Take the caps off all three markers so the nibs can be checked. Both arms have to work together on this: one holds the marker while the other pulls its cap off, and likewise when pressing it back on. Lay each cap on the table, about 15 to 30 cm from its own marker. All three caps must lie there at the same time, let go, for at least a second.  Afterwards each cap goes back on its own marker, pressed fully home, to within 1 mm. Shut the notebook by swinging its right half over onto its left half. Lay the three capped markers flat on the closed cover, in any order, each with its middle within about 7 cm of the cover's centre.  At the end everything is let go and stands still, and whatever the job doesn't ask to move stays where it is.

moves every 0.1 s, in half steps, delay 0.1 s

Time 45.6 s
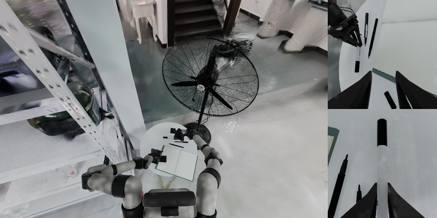C550 R513796405443582506510499599015e566715324 L489774362561564547496561421035e403694296

R501496498
R501492498
R500488500
R502478501
R502470501
R504448499499500498490
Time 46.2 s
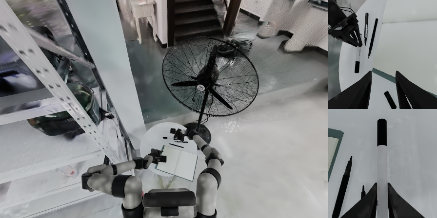C550 R513794404442581505510500599015e567714323 L489774362561564547496561421035e403694296

R508434494
R519442449487500500490
R532462407477498501490
R545478382469498499490
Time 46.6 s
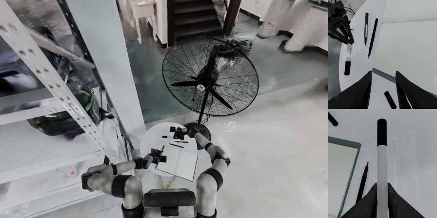C550 R512783397441581501509506599015e575707320 L489774362561564547496561421035e403694296

R549482377467498499490
R542476387470498502490
R535472402475498501490
R530482426479498500490
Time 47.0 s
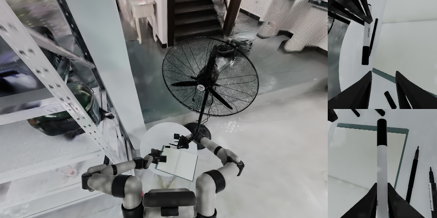C550 R519780373440578482507527596015e587700312 L489774362561564547496561421035e403694296

R520486445485498500490
R513490469492500500490 L516506503
R507490477494500500490 L530510505
R506494487 L554516508
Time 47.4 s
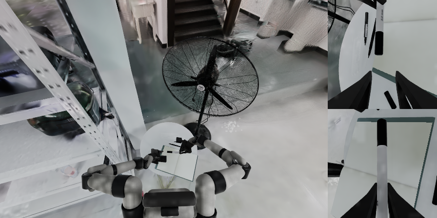C550 R522778363440576475506535593015e591696308 L490775362560565547496561421035e403695297

R505494491 L567518512
R502494494 L553516511
R501494496 L538510507
R501496498 L517506507
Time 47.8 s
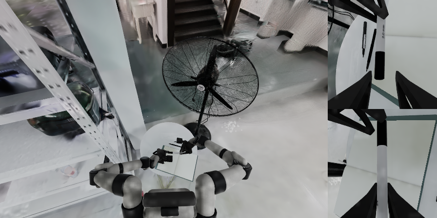C550 R523778362440576475506536593015e592695307 L501777363561564546496561421035e407701302

R501496498 L508506507
R501496498 L507502504
L503502503
L501502504
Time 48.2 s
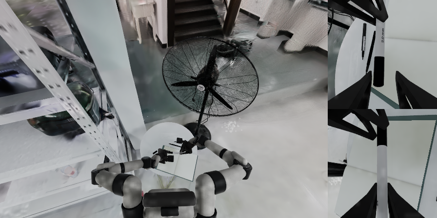C550 R523778362440576474506536593015e592695307 L502778363561564546497561421035e408703303

L501502504
L501500504
L501500504
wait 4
L507498506500500500465
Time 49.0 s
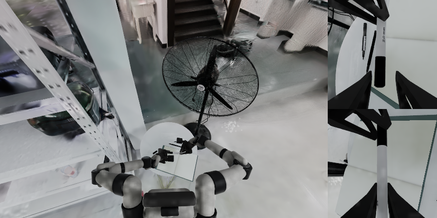C550 R523777362440576474506536593015e592695307 L502778364561564547496561421035e409703303

L512496510500500500465
R510500501 L498496506500502500479
R519500499 L483498501500502500486
R527500500 L472498502500500500486
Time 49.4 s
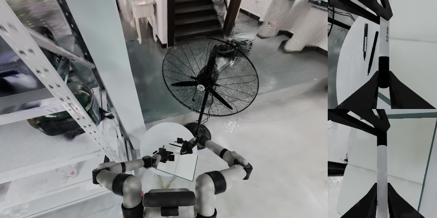C550 R524778362440576474506537593015e592694307 L503778364561564546496561421015e409703304

R535502500 L461500505499498502486
R544504500 L449502510
R554506501 L438508513500494506490
R564510510502504494490 L421512520496488505490
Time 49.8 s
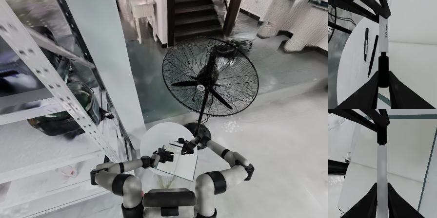C550 R528777361439575473505537593014e593693306 L500777364563563545496561421015e407702302

R546506520504500499490 L436506519494486498490
R527514564517498499490 L448508528482466491490
R518524601528500498490 L447520539470446489490
R500526621534498499490 L447522547466436488490
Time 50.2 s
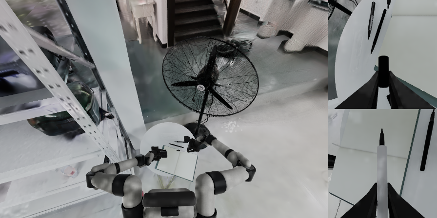C550 R538778370442578479507530595015e593694306 L487779370555566551511554417015e405700300

R495528624534498499490 L453520547467436486490
R498530618532500499490 L459520546467438484490
R497530610529500500490 L458524544469438485490
R493540573520500502490 L469532535474450488490
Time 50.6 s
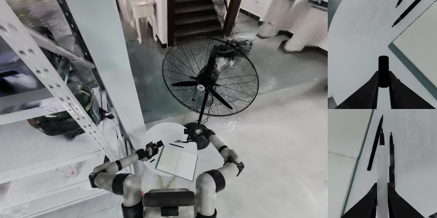C550 R540783394443582497507508599015e585703314 L476782381536575556553532422015e406706301

R490550541512500501490 L481542523479464492490
R491550516 L494546507487482494490e517550499
R494542505 L501544498495492496490e511546491
R495528503 L504538493
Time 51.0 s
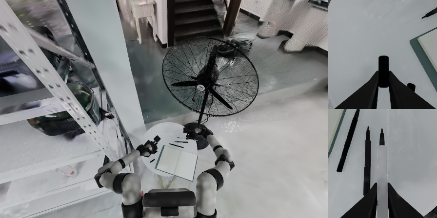C550 R539791402443582503507501600015e578710319 L471790387527579555571522434015e410714303

R497522503 L509530492
R498518501 L505516497
R498516499 L506508500
R499512502 L507506498
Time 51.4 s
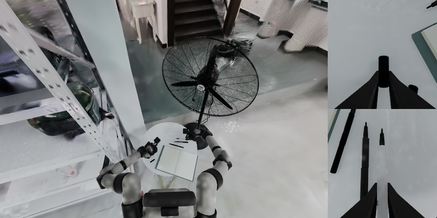C550 R539794402443582503507501600015e576712319 L471794386526580554572521434015e411718302

R499510502 L507506498e503520490
R500508500 L507504498e501518490
R498506499 L506504493
R500506500 L511500493
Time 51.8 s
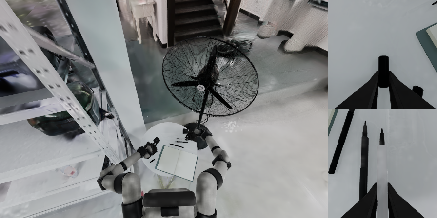C550 R539795402443582503507501600015e575713320 L470796387526580555572522434015e411720301

R502504501 L510500495
R502504501 L510500495
L507500496
L505500497
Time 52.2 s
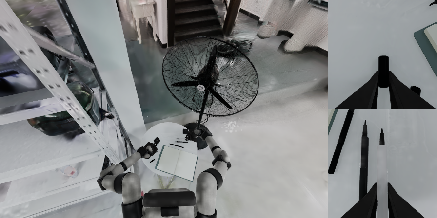C550 R539795402443582503507501600015e575713319 L470796386526580554572521434015e411720301

hold
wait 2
R500500500500500500514 L502500501500500500514
R500500500500500500511 L502500501500500500511
R498500501500500500509 L502500501500500500509
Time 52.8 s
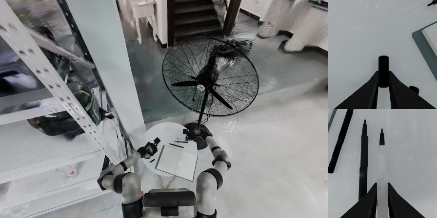C550 R539795402443582504507500600019e575713319 L471796386527580554572521434019e411720301

hold
hold
hold
R502498501 L498498499
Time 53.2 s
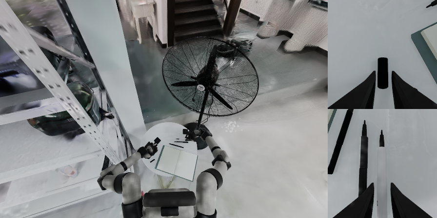C550 R539795402442582504507500600024e575713319 L471795386527580554572521433023e412720301

R502496501 L498496499
R500490500 L498492499
R500486500 L496486501
R501480498 L496478501
R502476499 L493472502e492500491
R506454495501502502500 L491456502502500501500e487494488
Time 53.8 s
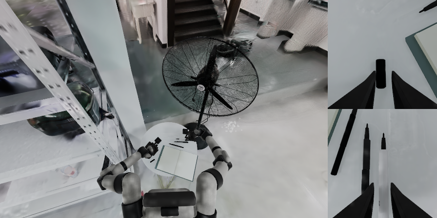C550 R538793402442581503506501600024e577712318 L473793385528580553571520433023e411720301

R507436490 L494444498
R526450447505514518500 L507452454499514489500
R540468407507524533500 L522456425502526480500
R562500368501528538500 L524466399501534475500
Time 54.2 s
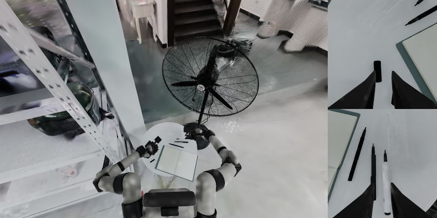C550 R537780397433574511511495599024e587706311 L476782381537577552567517428023e406716297

R568518353497528537500 L525478386499536477500
R554510360501522532500 L526474389501536475500
R550508367503518524500 L527470395501534475500
R547520368500512515500 L521478406500530479500
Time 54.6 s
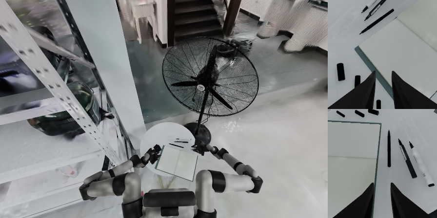C550 R547780371420554525528497596024e602699292 L484776359563567539549505413023e398705287

R546530365498506508500 L519480420501526482500
R542532379 L513486443501518488500
R535530389 L508490459500514492500
R524524418 L503492476502508494500e500476500
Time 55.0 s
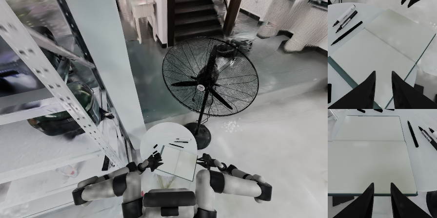C550 R556786344418549528532498595024e605693283 L489772343577558527533499406023e395699282

R519518437 L503494484501506496500e503476505
R513510464 L496494501
R510508474 L494490513506500500500
R507506483 L499494504
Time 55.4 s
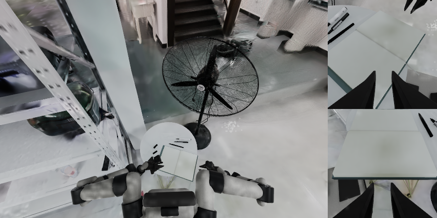C550 R558788337418549528532499595024e605692281 L490772340579556524531498405023e395696282

R505504485 L497498503
R503504488 L497498503
R502502492 L499498504e503490505
R502502494 L497498503e503490505
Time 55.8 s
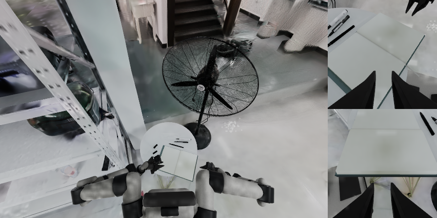C550 R559789335418549528532499595024e605691280 L490772340580555524530498405023e395696282

R502502494 L497496510
R502502494 L499494510
R501502496
hold
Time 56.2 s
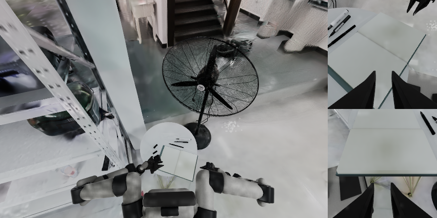C550 R559789335418550528532499595024e605691280 L490771340579556525530499405023e395695282

hold
hold
hold
hold
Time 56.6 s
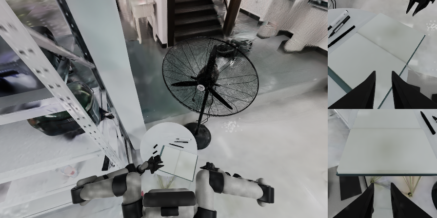C550 R559789335418550528532499595024e605692280 L490771340580555525530499405023e395695282

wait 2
R501514498501500504500
R501528498503500511500
R492562498506500523500
R483584501511500534500
R455570503507500527500 L499500498
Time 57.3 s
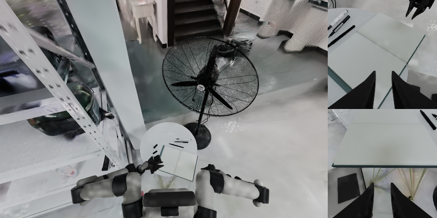C550 R561796335414541529531498595024e604702281 L490771340580555525530499405023e395695282

R423540506501500517500
R431496523503500509500 Le504488507
R457476531 Le503486509
R481458522503500497500 L499496504
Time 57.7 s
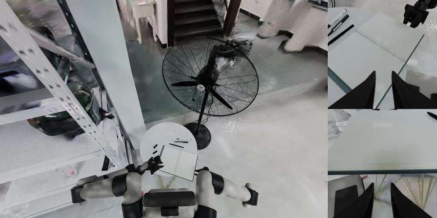C550 R550803335410530530532501595024e600716281 L490772339579556524530499405023e395694282

R495448509500500494500 L503494503
R501432511500500492500 L502502494
R497420516500500492500 L500504494
R484408520501500490500 L501500496
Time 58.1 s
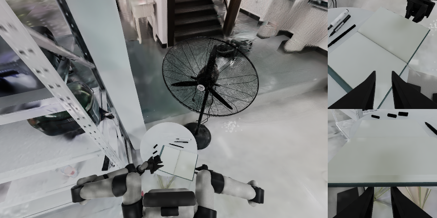C550 R547791335411534529532501595024e603703281 L490772340579556525530499405023e396693283

R472400525500500487500
R456398529500500487500 L500500500
R446402534501500488500
R433416537501500490500 Le504490507
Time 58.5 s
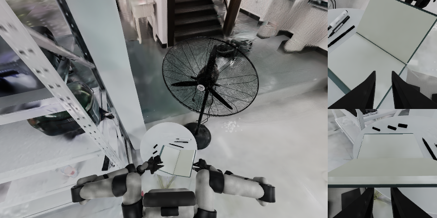C550 R540776338413541528532501595024e605687280 L490771340580555525530499405023e396693283

R425428536499500489500 Le504488507
R418444536499500489500 L499496504
R416454538501500490500 L501496504
R417472534500500492500 L500502494
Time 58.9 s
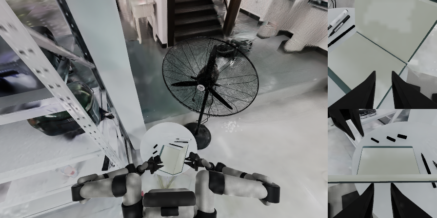C550 R526765344418550528532500595024e604680280 L490771340579555525530500405023e396692284

R418480530500498494500 L499502496
R427490529
R429492529
R445498523
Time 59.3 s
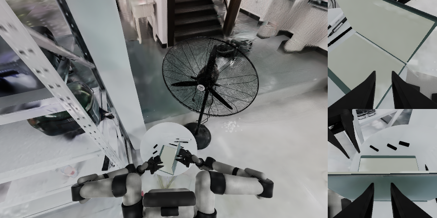C550 R512763349420553527532500595024e603686286 L490771339579555525530499405023e396692284

R459500517
R494502521500498494500 L489508503
R517502526498494487500e494480515 L479516506
R551498546496482472500e490460520 L464536510
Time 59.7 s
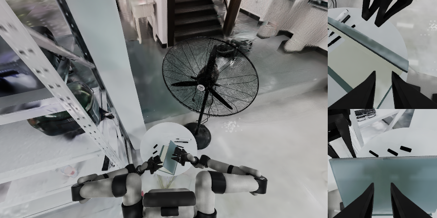C550 R507764352421555525531500595024e601690291 L489772340579555525531500405023e396692284

R573494565495472459500 L450550512
R585500592497472455500 L449564512
R586510605496472457500 L460564509
R565532611496482472500 L478558504
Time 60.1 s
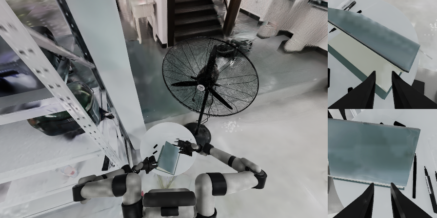C550 R523767365436576509514500599024e599686296 L479782343579556526532499405023e396695284

R545544617500490487500 L485554502
R529550615 L491542502
R521558606 L492532500
R512552587 L487514502
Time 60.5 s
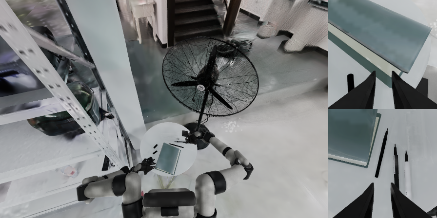C550 R536776389444583506508499600024e591695308 L475792345579556526532499405023e397702285

R504540570 L482504505
R493532544 L477500508
R492530527 L473498507
R489526509 L476482503495502515500
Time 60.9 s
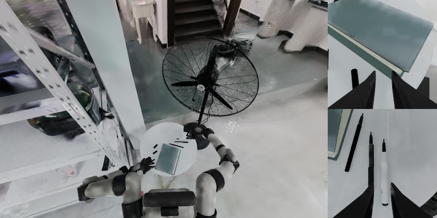C550 R540784401444583505508499600024e582705317 L472793346580555525531499405023e397702285

R491520503 L480466503490500528500
R491512503 L490456526483488543500
R494506505 L493460546478476552500
R493502504 L501468567473466555500
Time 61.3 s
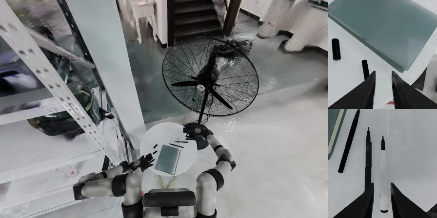C550 R539789402444582504508500600024e579708318 L467789349562575523537497407023e398694288

R494502505 L519470583474462553500
R494498505 L534478612484464533500
R495496503 L536488634495466515500
R495494503 L522502615498470506500
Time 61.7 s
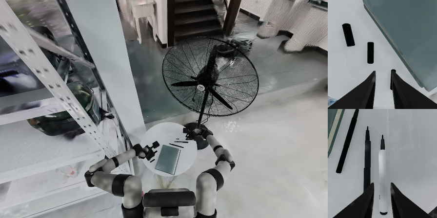C550 R539790402443582505508500600024e579709318 L469784368531592523562499421023e406698302

R495496503 L521508585497478503500
R495496503 L520518554498486501500
R495496503 L513526533498490499500
R498496501 L505528512
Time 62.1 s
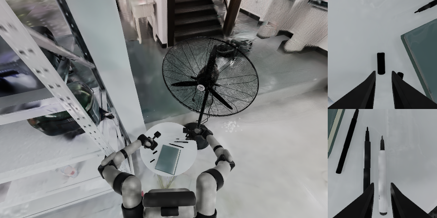C550 R539790402443582505508500600024e579709318 L472786385525593527573500432023e416706313

L499526502
L498518501
L500514500
L500512500
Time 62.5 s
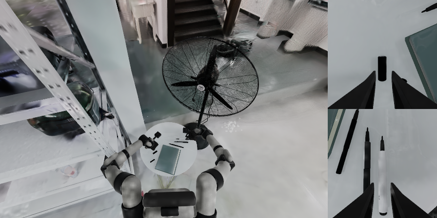C550 R539790402443582505508500600024e579709318 L472790386524593527574500433023e418709313

L502510499
L501506498
hold
hold
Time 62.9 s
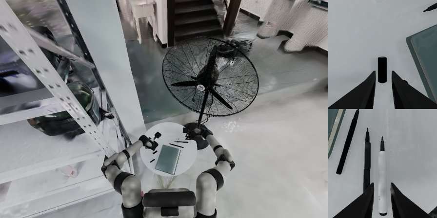C550 R539790402443582505507500600024e578709318 L472791386524593527574500433023e418709313

hold
R500508500 L498508499
R502516501500498500500 L496514501500498500500
R501524498 L496522501
R500530494 L498526499
R497526495 L500520500
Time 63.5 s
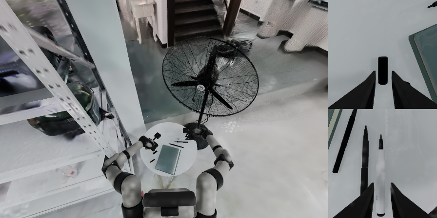C550 R539792403443582504506499600024e577710319 L471794386524593527575500434023e418710313

R499518498 L500516500
R499512498 L502512499
R501510498 L501512498
R501510496 L501508498
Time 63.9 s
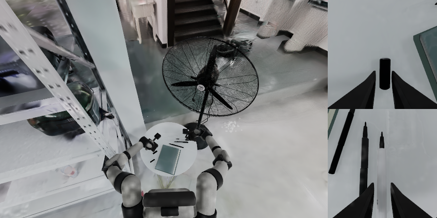C550 R539794402443582504506499600024e576712319 L471796386524593527575500434023e419712313

R501508496 L501508498
R501506496 L501506498
R501506496 L501506498
R501506498 L499506498
R501504498 L499506496
L499506496
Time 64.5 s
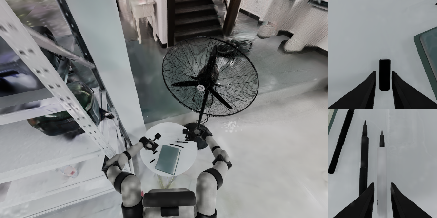C550 R539795402443582504506499600024e576712319 L471797387524593528575500434023e419712313

L501506498
L501506496
L499506498
L501506496
L499506496
L501506496
L499506496
L499506498
R500500500500500500476 L501506498499498502477
R500500500500500500476 L501506496499498502477
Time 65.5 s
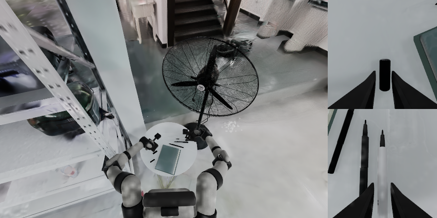C550 R539795402443582504506500600019e576712319 L471796387524593528575500434018e419712313

R500500500500500500487 L502506492498500499488
R500500500500500500487 L498506493498500499487
R500500500500500500487 L498506493498500499487
L500504494
R500498500 L500504494
R500494500 L502498494
R500488500 L502494494
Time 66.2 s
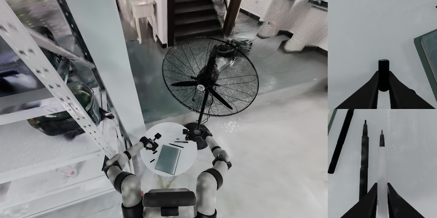C550 R539795402443582504506499600014e576712319 L472796387524593528575501434014e420712314

R500478500 L500482494
R504474499 L497472495
R504452499 L499448498503504503490
R502436494498500499490 L499424502509506505490
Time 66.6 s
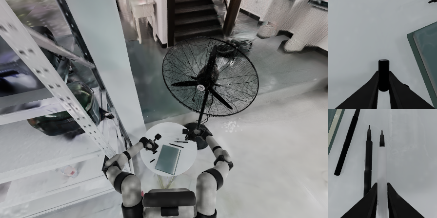C550 R538790401442582503506501600014e579709317 L473794384525593526574499433014e417710312

R496446451489500501490 L513430479524528509490
R489462409481502501490 L520450454539546516490
R489478380475502499490 L527470431544556519490
R493484377473502498490 L522466438547554518490
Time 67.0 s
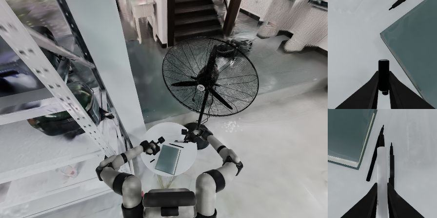C550 R534782388441581495505510599014e587701313 L478787375526590535556515418014e412704309

R491478381475502499490 L526454447549556517490e468464461
R486472385477502500490 L528452448549556517490e473466465
R487476394477502500490 L530460442544552515490
R491480403480502498490 L530466442540550514490
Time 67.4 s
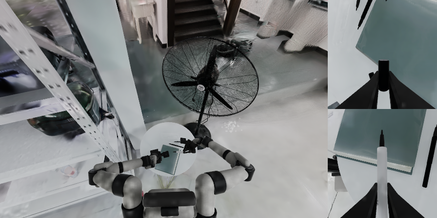C550 R529779362440578479504529596014e594693304 L484782360534580549517546413014e407699302

R487486438488502499490 L536464477533532510490
R482490461492502500490 L542468498522518504490
R483494487 L539474509512506501490e508520509
R481496494 L533480508507504498490e505522504
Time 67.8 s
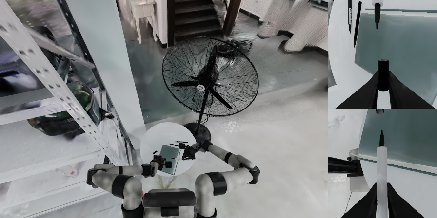C550 R526777350440576473505537593014e596689301 L490779352539575554496560420014e407696301

R489498503 L517488507
R489498501 L510488507
R494498500 L505488510
L505488512
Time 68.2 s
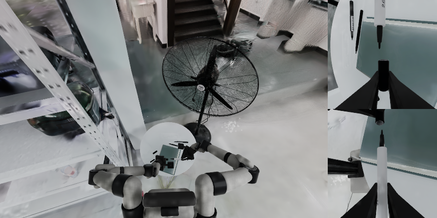C550 R525777350441576473506537593014e596689301 L494779352540574554496560420014e407699301

L503488511
L503486511
L503486511
L500488513
